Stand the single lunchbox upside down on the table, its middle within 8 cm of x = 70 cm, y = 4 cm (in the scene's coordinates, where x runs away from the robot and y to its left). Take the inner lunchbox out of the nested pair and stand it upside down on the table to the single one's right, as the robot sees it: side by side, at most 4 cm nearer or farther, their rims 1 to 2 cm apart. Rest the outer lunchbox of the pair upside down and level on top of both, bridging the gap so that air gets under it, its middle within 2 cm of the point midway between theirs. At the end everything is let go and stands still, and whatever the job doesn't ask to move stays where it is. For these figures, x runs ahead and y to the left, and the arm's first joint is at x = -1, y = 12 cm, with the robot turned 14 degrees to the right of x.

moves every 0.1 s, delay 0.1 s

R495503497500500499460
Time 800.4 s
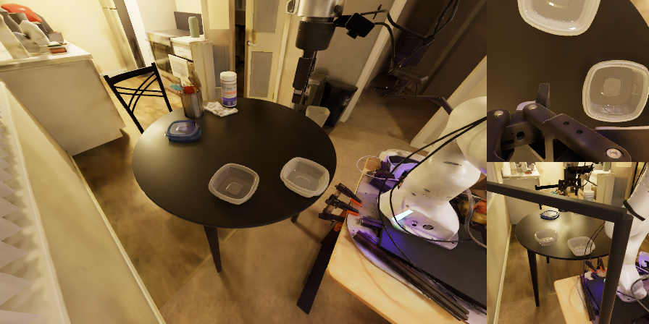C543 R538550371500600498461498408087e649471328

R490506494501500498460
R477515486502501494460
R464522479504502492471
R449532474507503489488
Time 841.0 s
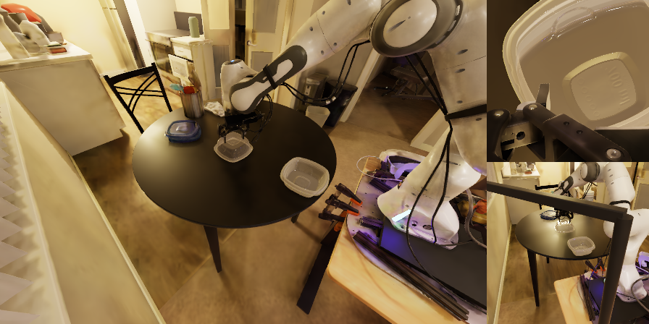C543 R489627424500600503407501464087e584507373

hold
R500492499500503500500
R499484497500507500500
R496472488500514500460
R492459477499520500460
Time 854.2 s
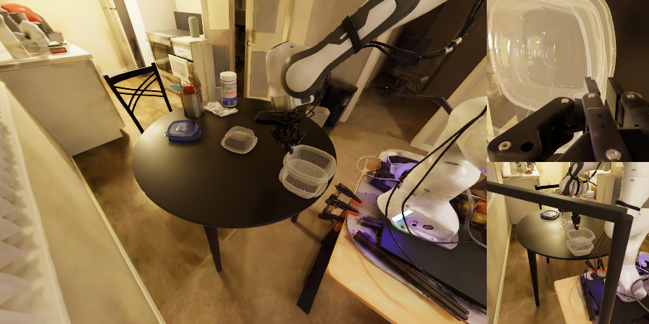C543 R546607381525595479426532558013e617475349

R503498503
R503498503
R502498503
R501498503
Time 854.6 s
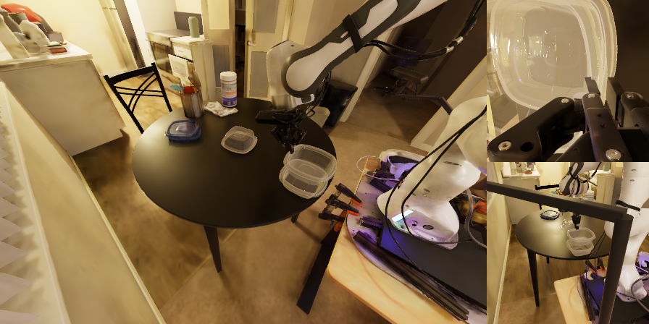C543 R546606382525594479426533559013e617475348

R500498502
R500498501
R499498501
R499498501
hold
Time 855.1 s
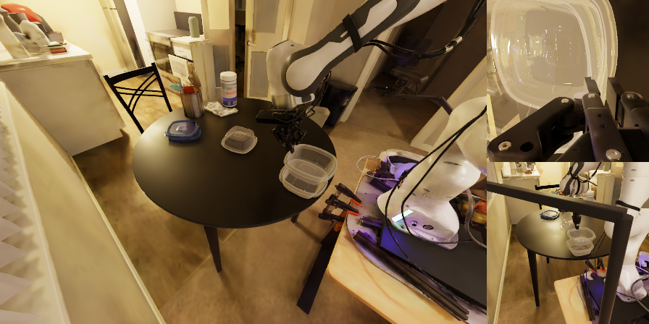C543 R546606382525594479426533559013e617475349

hold
hold
hold
hold
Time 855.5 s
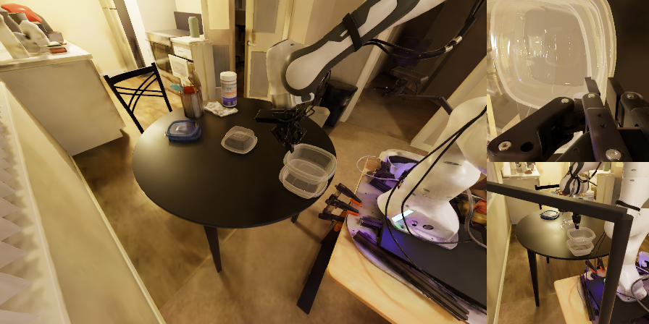C543 R546606382525594479427533559013e617475349

R500494503497498502490
R499487505494497503490
R495476517484493510490
R490467528475490516490
R485464541470488523490
R481465550468488528490
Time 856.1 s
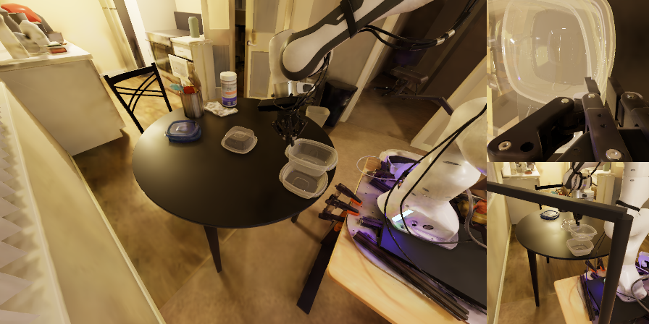C543 R546598386520592466420535549013e618475351

R476473554470490532490
R472481555472491534490
R469488556476493537490
R468491556480495540490
